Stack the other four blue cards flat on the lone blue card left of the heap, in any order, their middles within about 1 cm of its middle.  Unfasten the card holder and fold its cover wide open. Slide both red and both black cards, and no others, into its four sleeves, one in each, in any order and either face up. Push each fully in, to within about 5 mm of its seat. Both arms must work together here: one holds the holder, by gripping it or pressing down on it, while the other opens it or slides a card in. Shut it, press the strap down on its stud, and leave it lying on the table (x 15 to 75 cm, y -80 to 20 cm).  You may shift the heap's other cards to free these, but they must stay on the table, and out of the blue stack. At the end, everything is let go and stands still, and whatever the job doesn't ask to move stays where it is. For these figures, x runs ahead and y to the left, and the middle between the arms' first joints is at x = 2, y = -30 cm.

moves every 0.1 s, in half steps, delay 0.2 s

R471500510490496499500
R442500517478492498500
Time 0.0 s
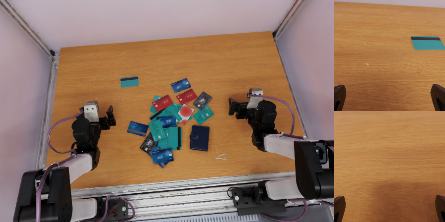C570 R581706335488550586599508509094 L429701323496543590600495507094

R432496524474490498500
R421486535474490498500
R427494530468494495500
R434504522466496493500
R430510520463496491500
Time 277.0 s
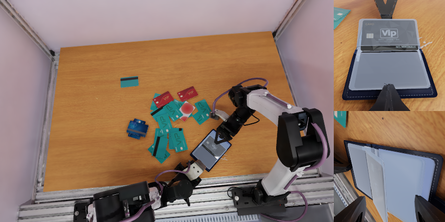C570 R553710290453575453554567551049 L533715269565543563570499429000

R479484464485496513494 L496524498495502508500
R481478464487496509494 L496524500495502508500
R481472464487498509494 L496524500495502508500
R479468462489498507494 L496524500495502508500
R477464462491498507494 L496524500495502508500
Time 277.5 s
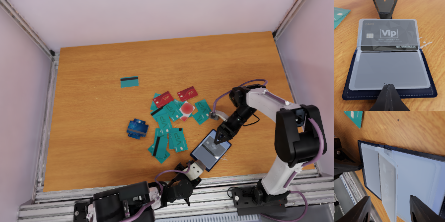C570 R551709288450570450550571550039 L533715269565543563570499429000

R474462458492500505494 L496524500495502508500
R472466453490500505494 L496524498495502508500
R470472447488502505494 L496524500495502508500
R471478445488502503494 L496524500495502508500
R473484445488504503500 L496524500495502508500
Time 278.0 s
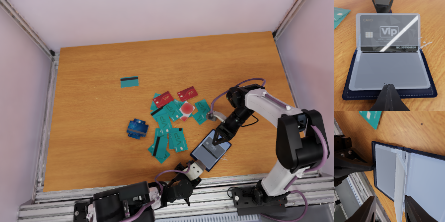C570 R547704285450570450547571552028 L533715269565543563570499429000

R474490454490504503500 L496524500495502508500
R475496460490504503500 L496524500495502508500
R477500466492504503500 L496524500495502508500
R479502468492504505500 L496524500495502508500
R482502470494504505500 L496524500495502508500
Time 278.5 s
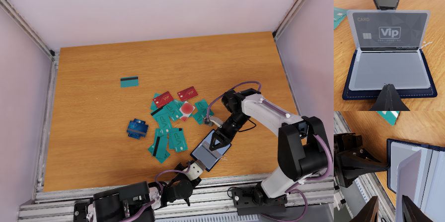C570 R543702279450569448548572550025 L533715269565543563570499429000

R484502473494502505500 L496524500495502508500
R482504472496502506500 L496524500495502508500
R484502475496502506500 L496524500495502508500
R488502477496502504500 L496524500495502508500
R491498483496502504500 L496524500495502508500
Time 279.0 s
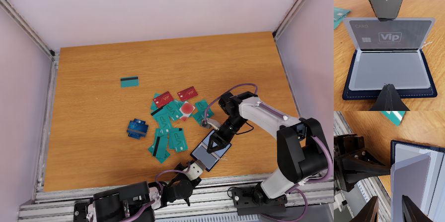C570 R541703277450569448548572549025 L533715269565543563570499429000

R493498483494502503500 L496524500495502508500
R496498482494502505500 L496524500495502508500
R496498482494500505500 L496524500495502508500
R495498484496500504500 L496524500495502508500
R495498490 L496524500495502508500
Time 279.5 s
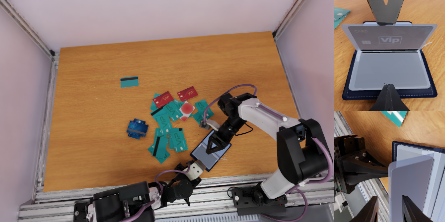C570 R541703276449568447548573548025 L533715269565543563570499429000

R497498494 L496524498495502508500
L496524498495502508500
L496524500495502508500
L496524500495502508500
L496524500495502508500
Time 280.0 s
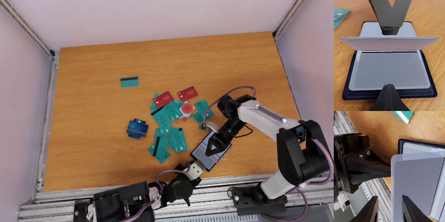C570 R540703275448567447547574548025 L533715269565543563570499429000

L496524498495502508500
L496524498495502508500
L496524500495502508500
L496524500495502508500
L496524500495502508500
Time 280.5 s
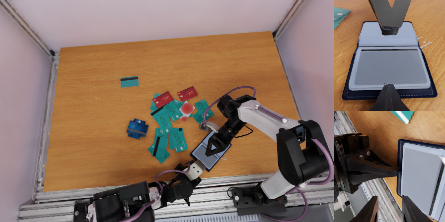C570 R540703275448567447547574548025 L533715269565543563570499429000

L496524500495502508500
R502490500 L496524498495502508500
R502478500 L496524500495502508500
R484478525506504495514 L496524500495502508500
R467480551515506489514 L496524500495502508500
R454486572521508484510 L496524500495502508500
R446494586528510480516 L496524500495502508500
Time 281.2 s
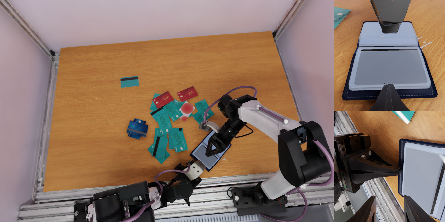C570 R539702275448567448548574547033 L533715269565543563570499429000

R448506590528512476515 L496524498495502508500
R452516590526514474510 L496524500495502508500
R450520596526514472516 L496524500495502508500
R449524598527516470515 L496524500495502508500
R451520598529516470509 L496524500495502508500
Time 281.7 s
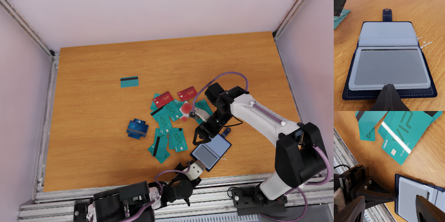C570 R529698288451578461556562555056 L533715269565543563570499429000

R451520600529516470515 L496524500495502508500
R451520600529516470515 L496524500495502508500
R451520600529516470510 L496524500495502508500
R451520598529518470511 L496524500495502508500
R453518598531518471511 L496524500495502508500
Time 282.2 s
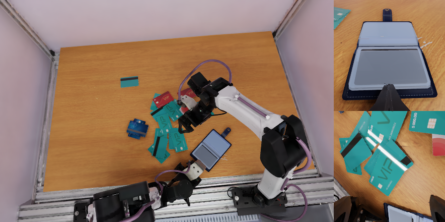C570 R518700304462589476568544558082 L533715269565543563570499429000

R456518597529518470507 L496524500495502508500
R458520597529518468500 L496524500495502508500
R462522591527518466500 L496524500495502508500
R467524581523518468500 L496524500495502508500
R481522563519516471500 L496524500495502508500
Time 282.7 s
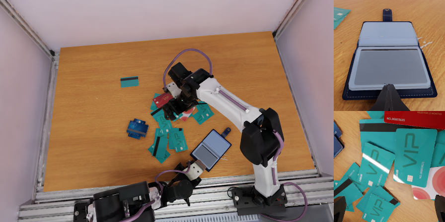C570 R506701320472596494577526558093 L533715269565543563570499429000

R492528551516514473500 L496524500495502508500
R498532542514512475500 L496524500495502508500
R497534540516510477500 L496524498495502508500
R495534536514510479500 L496524500495502508500
R497532532514508481500 L496524500495502508500
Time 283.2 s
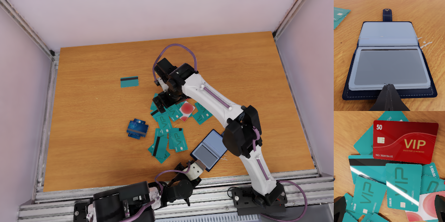C570 R502703327481598502582515555093 L533715269565543563570499429000

R495526532513508483500 L496524500495502508500
R499524532513506485500 L496524500495502508500
R497524532513506485500 L496524500495502508500
R497524530513506485500 L496524500495502508500
R500522526511506487500 L496524500495502508500
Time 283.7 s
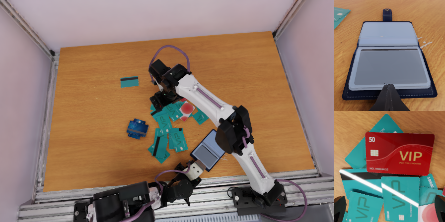C570 R500706331487599506585508553093 L533715269565543563570499429000

R502520520511504489500 L496524500495502508500
R504516518509504489500 L496524500495502508500
R504514518509502491500 L496524500495502508500
R503512516509502491500 L496524500495502508500
R503514516509502491500 L496524500495502508500
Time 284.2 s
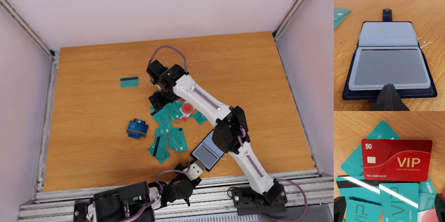C570 R499707332489599507586505551093 L533715269565543563570499429000

R503512514509502493500 L496524500495502508500
R503510510506502495500 L496524500495502508500
R501502508 L496524500495502508500
R499500506 L496524500495502508500
R498500504 L496524500495502508500
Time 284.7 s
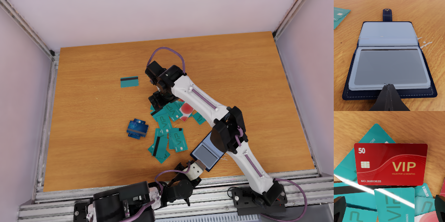C570 R500709333494599511586500551093 L533715269565543563570499429000

R496500504 L496524500495502508500
R496500502 L496524500495502508500
L496524500495502508500
L496524498495502508500
L496524500495502508500
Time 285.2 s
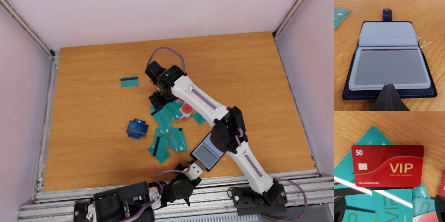C570 R500709334494599512586499551093 L533715269565543563570499429000

L496524500495502508500
L496524500495502508500
R500510498 L496524500495502508500
R498516498 L496524500495502508500
R498522496 L496524500495502508500
R501526494496502500500 L496524500495502508500
R501528494 L496524498495502508500
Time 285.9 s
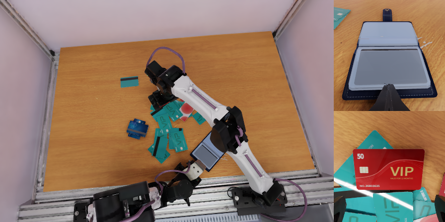C570 R499710335493599513586499551093 L533715269565543563570499429000

R500520496 L496524500495502508500
R501520494 L496524500495502508500
R503520492 L496524500495502508500
R503516492 L496524500495502508500
R501512494 L496524500495502508500
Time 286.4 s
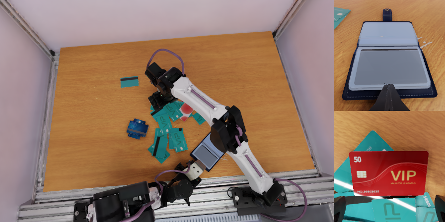C570 R499713335493599513587499550093 L533715269565543563570499429000

R501508494 L496524500495502508500
R503508492 L496524500495502508500
R503508494 L496524500495502508500
R501508492 L496524498495502508500
R503506492 L496524500495502508500
R501506494 L496524500495502508500
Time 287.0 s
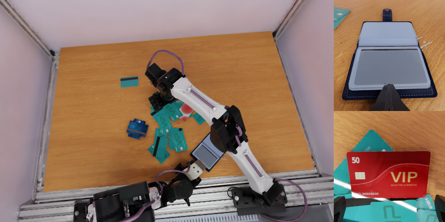C570 R499713335493599513587500550093 L533715269565543563570499429000

R501504494 L496524500495502508500
L496524500495502508500
L496524500495502508500
L496524500495502508500
L496524500495502508500
R500502500 L496524500495502508500
R500506500 L496524500495502508500
R500510500 L496524500495502508500
R502514500 L496524500495502508500
R500514500 L496524500495502508500
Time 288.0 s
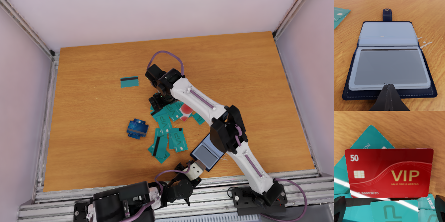C570 R500715334494599512587499550093 L533715269565543563570499429000

R500512500 L496524500495502508500
R498508502 L496524500495502508500
R500510502 L496524500495502508500
R502508500 L496524500495502508500
R502508500 L496524500495502508500
